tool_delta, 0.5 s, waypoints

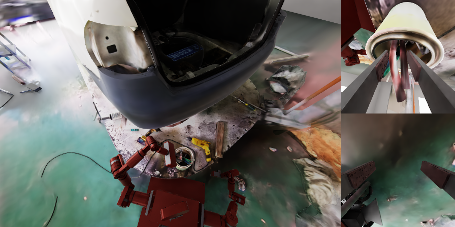R 486 1400 95, -2 100 3, 98 2 -20, 94. L 64 933 188, 55 83 -4, -13 13 98, 35. Base. Head 28 24. Camera 1093, 0 84 55, 100 1 0

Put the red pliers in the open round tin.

R500500500500500500500 L506500521500513497465 B500500500 E499500
